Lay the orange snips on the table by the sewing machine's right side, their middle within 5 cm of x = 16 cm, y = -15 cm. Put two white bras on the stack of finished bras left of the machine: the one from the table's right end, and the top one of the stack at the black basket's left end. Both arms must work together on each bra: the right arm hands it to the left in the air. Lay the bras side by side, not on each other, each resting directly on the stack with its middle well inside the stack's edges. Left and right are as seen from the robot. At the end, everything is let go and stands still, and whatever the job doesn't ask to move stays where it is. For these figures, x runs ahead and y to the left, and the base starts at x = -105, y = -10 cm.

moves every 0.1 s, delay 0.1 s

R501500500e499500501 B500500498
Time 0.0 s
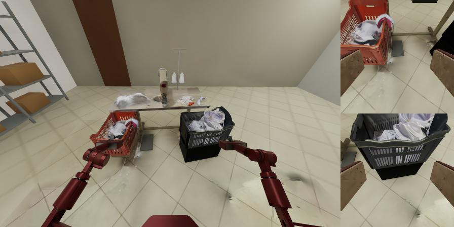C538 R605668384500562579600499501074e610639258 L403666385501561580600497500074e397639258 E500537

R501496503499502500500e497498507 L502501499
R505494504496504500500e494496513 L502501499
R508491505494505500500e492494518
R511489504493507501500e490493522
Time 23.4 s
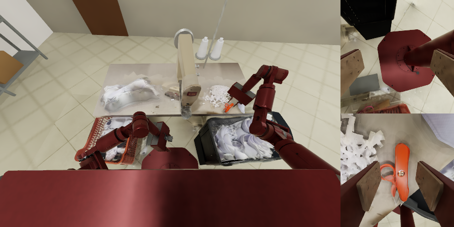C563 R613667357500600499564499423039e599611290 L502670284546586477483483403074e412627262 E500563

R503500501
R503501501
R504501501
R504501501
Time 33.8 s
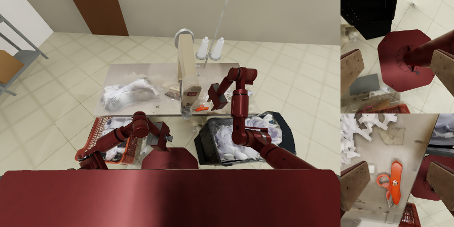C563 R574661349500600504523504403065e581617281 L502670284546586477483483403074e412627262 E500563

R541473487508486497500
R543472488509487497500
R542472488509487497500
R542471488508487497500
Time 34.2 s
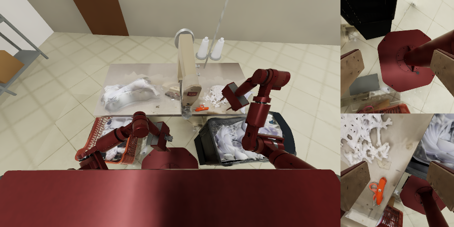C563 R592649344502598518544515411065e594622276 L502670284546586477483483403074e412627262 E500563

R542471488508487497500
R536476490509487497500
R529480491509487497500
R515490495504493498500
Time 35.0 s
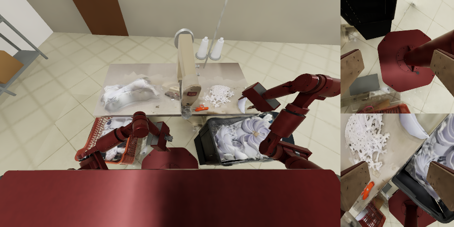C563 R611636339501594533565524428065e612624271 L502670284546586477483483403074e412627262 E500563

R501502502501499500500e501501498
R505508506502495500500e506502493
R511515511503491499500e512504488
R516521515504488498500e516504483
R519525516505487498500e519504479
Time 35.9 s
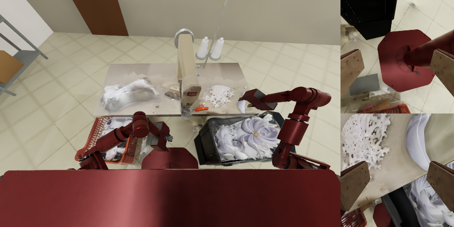C563 R624651350494589546584529455065e624626257 L502670284546586477483483403074e412627262 E500563

R525518507507494499500e517499480
R521513504505496499500e513498485
R513507502503499499500e508499492
R505503501e503499497
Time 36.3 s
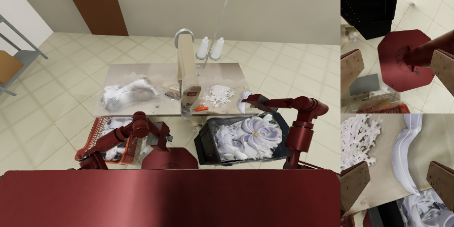C563 R633658353491584553588531465065e630626249 L502670284546586477483483403074e412627262 E500563

hold
hold
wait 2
R502504504
R503507508500499500500
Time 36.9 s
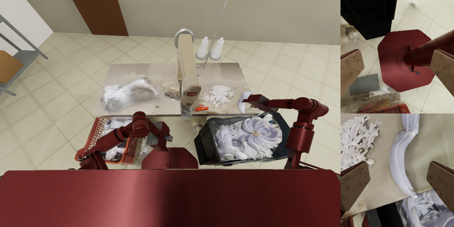C563 R634659353492584554588531465065e631625249 L502670284546586477483483403074e412627262 E500563

R503507508
R503506508
R503506508
R503505506
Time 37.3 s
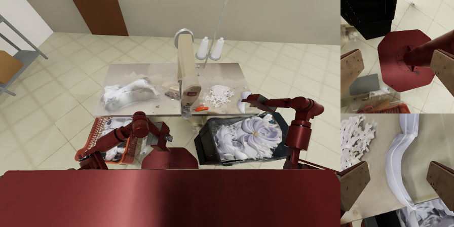C563 R636662356491584554588531466065e631625251 L502670284546586477483483403074e412627262 E500563

R502505505
R501503504500499499500
R500503504
R500505504
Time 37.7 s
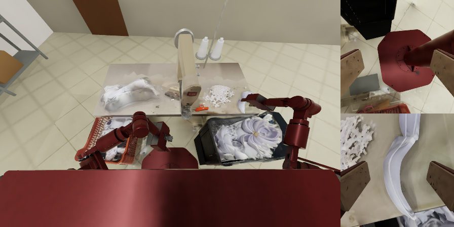C563 R636664358491584554589531466065e630625252 L502670284546586477483483403074e412627262 E500563

R499505503
R499504502
R500504502
R500503502
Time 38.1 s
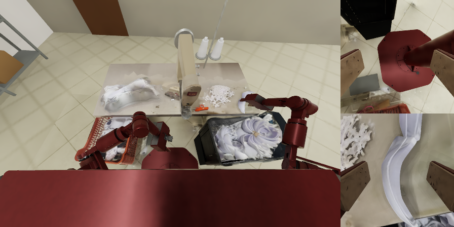C563 R636666360491584554589531466065e630625253 L502670284546586477483483403074e412627262 E500563

R499503502
R499503502
R500503502
R500503502
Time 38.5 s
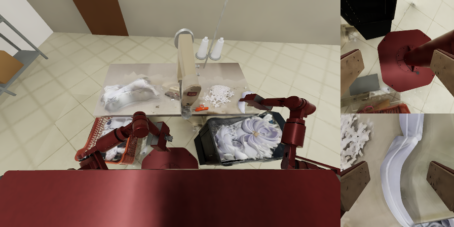C563 R636667360491584554589531466065e629625254 L502670284546586477483483403074e412627262 E500563

R500503502
R499503502
R499503502
R500503502
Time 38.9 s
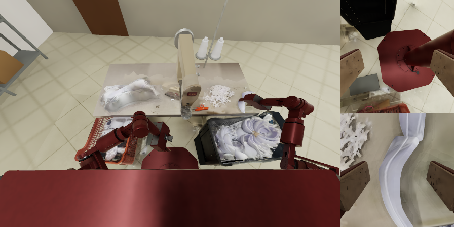C563 R636668361491584554589531466065e629625254 L502670284546586477483483403074e412627262 E500563

R500503502
R500502502
hold
hold
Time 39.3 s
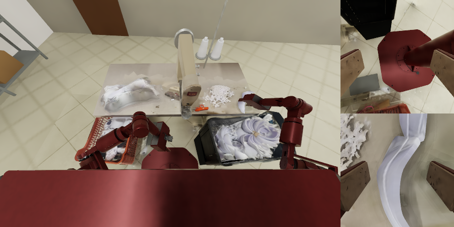C563 R636669362491584554589531466065e629625255 L502670284546586477483483403074e412627262 E500563

hold
hold
R500501500500500500460
R500501500500500500460
R500500500500500500460
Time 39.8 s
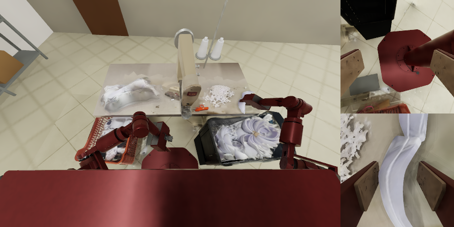C563 R636669362491584554589531466040e629625255 L502670284546586477483483403074e412627262 E500563

R500500500500500500462
R500501500500500500462
R500500500500500500462
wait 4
R500488500
R500476500
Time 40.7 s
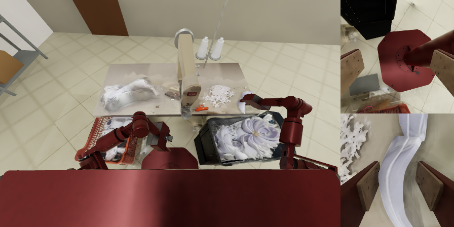C563 R636668362491584553589531466038e629625254 L502670284546586477483483403074e412627262 E500563

R501471481500493499490
R501471462500485498490
R502473457501484498490
R503473456501484499490
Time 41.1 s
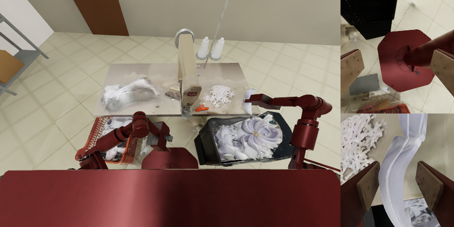C563 R636656352485584553594529480038e636623249 L502670284546586477483483403074e412627262 E500563

R503473455500484498490
R503472456500484498490
R502473457501484498490
R502472456501484498490
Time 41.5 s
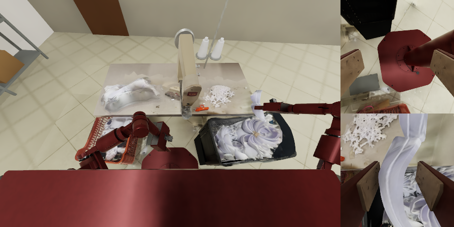C563 R637643333474584548596527505038e646618237 L502670284546586477483483403074e412627262 E500563

R502473456500484498490
R502473456500484498490
R502472456501483498490
R502472456501483498490
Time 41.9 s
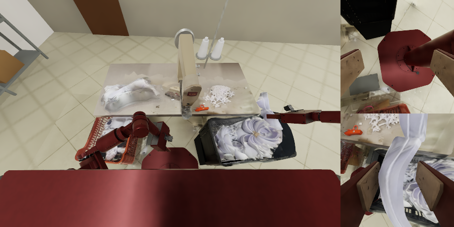C563 R637631314465584542593524530038e655610226 L502670284546586477483483403074e412627262 E500563

R502477463500484498490
R502481470500484498490
R501490484500491499490
R500498497
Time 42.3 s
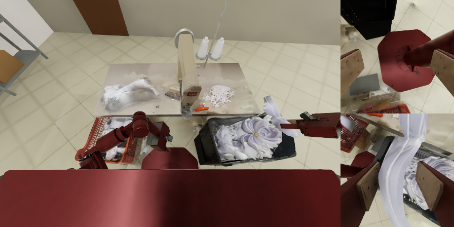C563 R638621300459585533584521551038e660604220 L502670284546586477483483403074e412627262 E500563

hold
hold
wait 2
R498506499e497504499
R492521499499497500490e489512499
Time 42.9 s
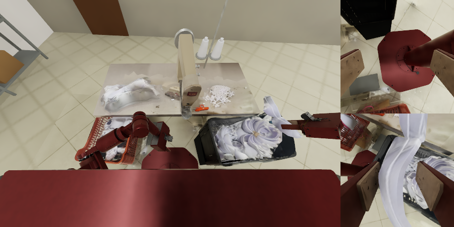C563 R638621299458585533583521552038e660604220 L502670284546586477483483403074e412627262 E500563

R481540498497493501490e480521501
R468556496495490501490e470530503
R453567494495486500490e460535504
R437572491495481500490e452537505
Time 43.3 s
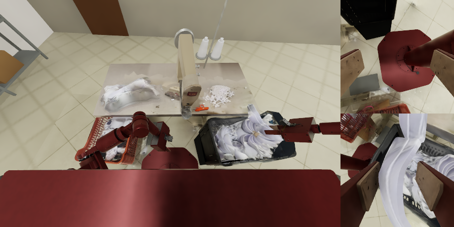C563 R627641297455586523576524561038e649614220 L502670284546586477483483403074e412627262 E500563

R423571487496476501490e445536507
R411565484498472501490e439533508
R402555481500469501490e435528509
R399542480503467501490e434521510
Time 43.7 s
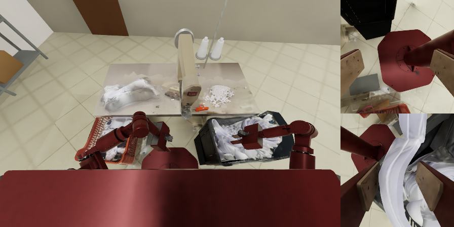C563 R593671291450587500546527584038e626628223 L502670284546586477483483403074e412627262 E500563

R401530480505466501490e436515510
R409518482507467500490e441509510
R420508484508470500490e448504508
R435501487508475501490e457501506
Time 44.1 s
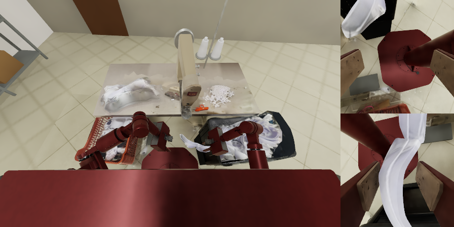C563 R552683282455587482498519598038e600634226 L502670284546586477483483403074e412627262 E500563

R453498492506482501490e469499504
R474498496504490500490e482499503
R490499498502496500490e493499501
hold
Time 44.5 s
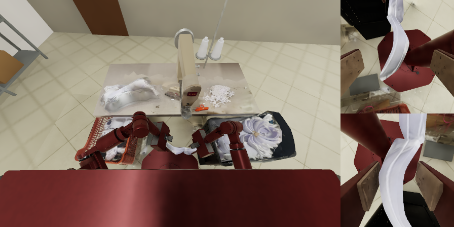C563 R535683278458588479475511596038e588634228 L502670284546586477483483403074e412627262 E500563

hold
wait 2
R493490504502500502490
R486481508504500504490
R484477509504501504490
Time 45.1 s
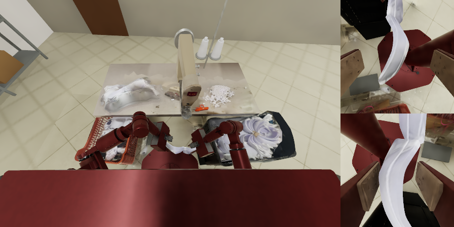C563 R533681280457588481474508596038e586634228 L502670284546586477483483403074e412627262 E500563

R485476508502501502490
R488480506
R491485505
R496492502
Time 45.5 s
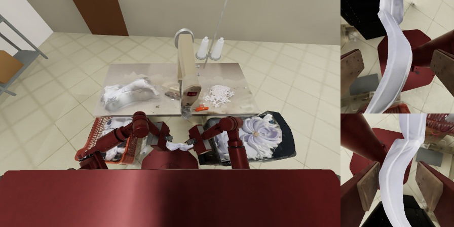C563 R527671283454587484475505597038e582634231 L502670284546586477483483403074e412627262 E500563

R499498500
hold
hold
L500500500500500500460
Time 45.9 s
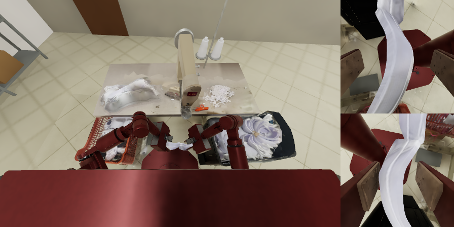C563 R527670283454587484475504597038e581633232 L502670284546586477483483403074e412627262 E500563

L500500500500500500460
L500500500500500500460
L500500500500500500460
L500500500500500499460
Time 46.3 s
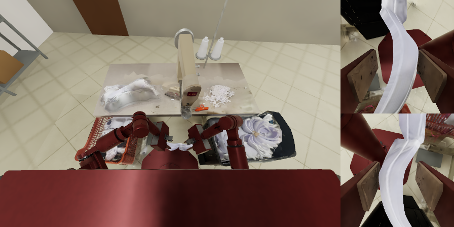C563 R526670283454587483474505596038e581633232 L502670285546586477483483403042e412627262 E500563

L500500500500500500460
L500500500500500500460
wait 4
R500500500500500500537
R500500500500500500537
R500500500501499500523
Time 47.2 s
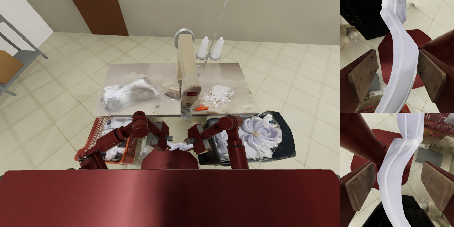C563 R526670283454587484475505597062e581633232 L502670285546586477483483403041e412627262 E500563

hold
hold
hold
R505491502
R509483503
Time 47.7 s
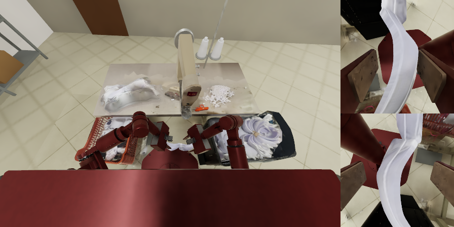C563 R527669283454588484475504597074e581633233 L502670285546586477483483403041e412627262 E500563

R514473505
R518466506
R516471506
R512477505
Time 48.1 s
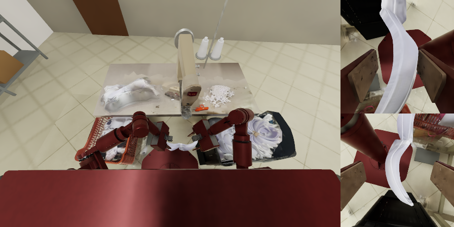C563 R533657285454588484475504597074e582633239 L502670285546586477483483403041e412627262 E500563

R506488502
R501497501
hold
hold
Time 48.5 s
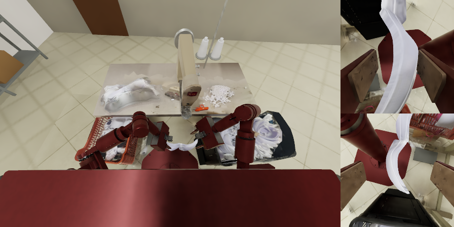C563 R535653287454588485475504597074e582633243 L502670285546586477483483403041e411627262 E500563

L485485507500498500490
L469470515499495500490
L464467518500494499490
L464467518500495499490
L464467518500495500490
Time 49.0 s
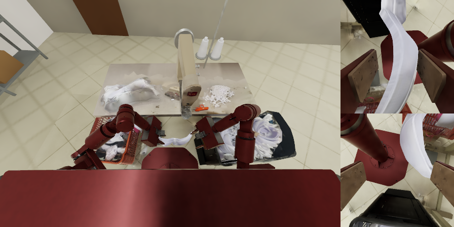C563 R535653287454588485475504597074e582633243 L490658290549585480490483402041e404626264 E500563

L465466519500495500490
L465466518500495499490
L465466518500495499490
L470471515500495499490
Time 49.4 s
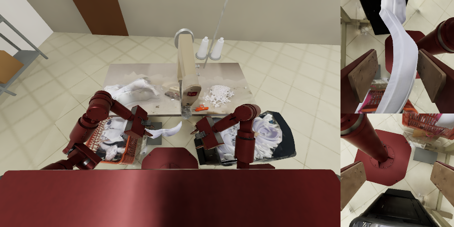C563 R535653287454588485475504597074e582633243 L474643298551584483497482402041e396623270 E500563

L475476513500495499490
L487488507
L497498502
hold
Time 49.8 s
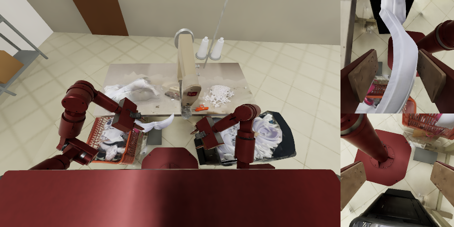C563 R535653287454588485475504597074e582633243 L466635302553584486503483402041e392621273 E500563

hold
L501500504500498500490e501500501
L501501515499490500490e502501499
L499502529498480500490e503503496
L495503542498471499490e505505493
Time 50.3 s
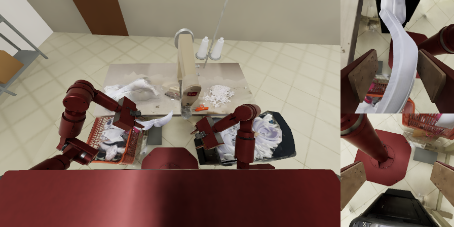C563 R535653287454588485475504597074e582633243 L465635307553584492514482403041e392621273 E500563

L489504552498464498490e505507490
L481506559498460497490e506507489
L472507562498457496490e507508488
L462508561497455495490e508508487
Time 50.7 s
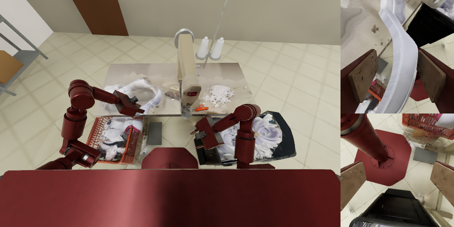C563 R535653287454588485475504597074e582633243 L458637331553582521564477427041e394624269 E500563

L453510557498454495490e508508487
L447511550499455495490e508508486
L443511542500459495490e508507487
L443510533501463496490e507506488
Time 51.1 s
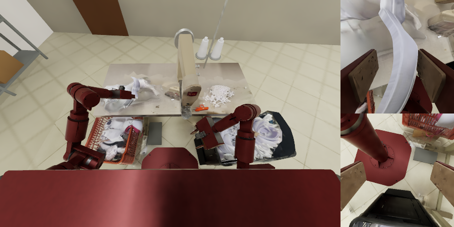C563 R535653287454588485475504597074e582633243 L437641355534579551594468486041e398627264 E500563

L448510523502469497490e506505489
L456508515502475498490e506504490
L467506509501482498490e504503494
L481504505501490499490e502502496
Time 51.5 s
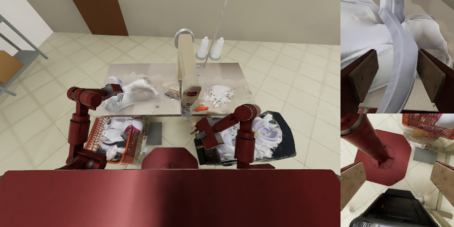C563 R535653287454588485475504597074e582633243 L416644364513576563589464526041e400629260 E500563

L494502502501496500490e501501498
hold
hold
hold
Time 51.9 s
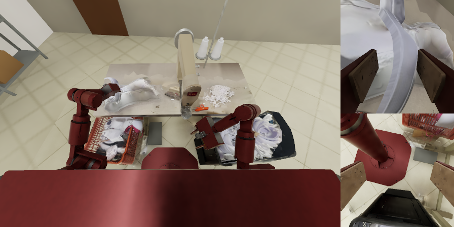C563 R535653287454588485475504597074e582633243 L412645365509576565587463532041e401629259 E500563

hold
L500501500
L500503500
L500504500
L500504500
L500504500
L500505499
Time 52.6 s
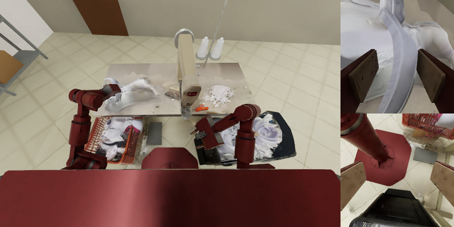C563 R535653287454588485475504597074e582633243 L412646365509576565587463532041e401630258 E500563

L499504499
L500503500
L500504500
L499505500
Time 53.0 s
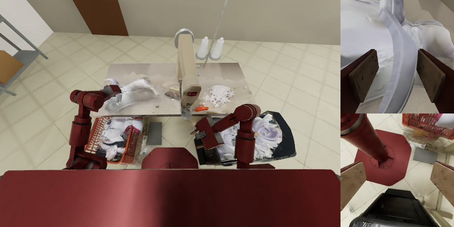C563 R535653287454588485475504597074e582633243 L413648365509576565587463532040e401630257 E500563

L500504500
L500504500
L500504500
L500504500
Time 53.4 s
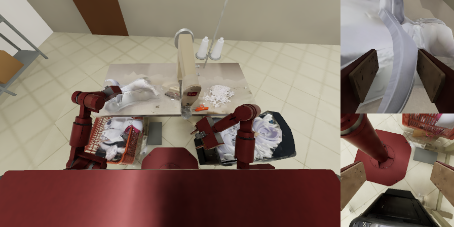C563 R535653287454588485475504597074e582633243 L413649365509576565587463532040e401630256 E500563

L500502500
hold
hold
hold
L499494498500500500535
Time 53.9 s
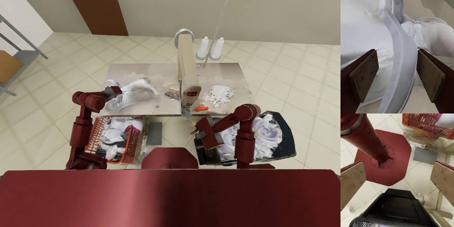C563 R535653287454588485475504597074e582633243 L413650365509576565587463532040e401630256 E500563

L499487497500500500535
L499477495500500500522
L499468493
L501465507501508501500
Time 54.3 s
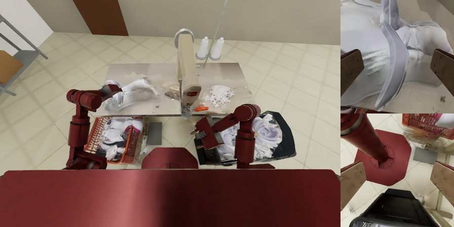C563 R535653287454588485475504597074e582633243 L412643363509576565587463532074e400629259 E500563

L503465521501515502500
L501470521502516502500
L501474517502516502500
L501487509501508501500
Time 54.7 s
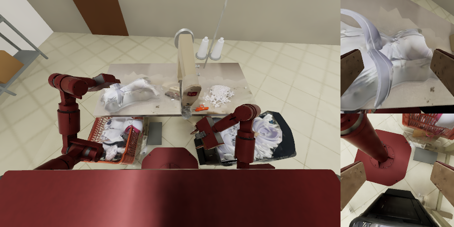C563 R535653287454588485475504597074e582633243 L414629370521575563593465511074e395624271 E500563

L499496503
hold
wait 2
L507502499500503500500e500500500
L528505496500512503500e502499501
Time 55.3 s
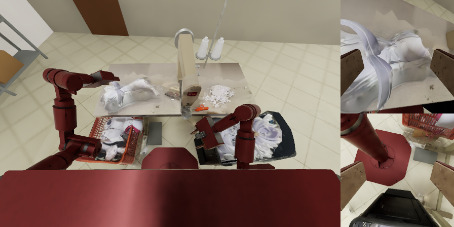C563 R535653287454588485475504597074e582633243 L414626371523574563594465506074e393621274 E500563

L554508491501522506500e505498503
L575513483502530508500e507498504
L591518471502538509500e510497505
L599524456501544509500e512497506
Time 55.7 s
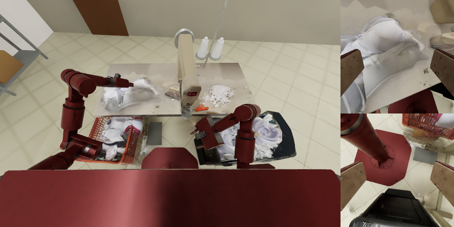C563 R535653287454588485475504597074e582633243 L440631365537577552592476469074e395621275 E500563

L600529441502546509500e514496506
L595532427502548508500e515497504
L583534417501548506500e516497505
L570534412500545504500e516497504
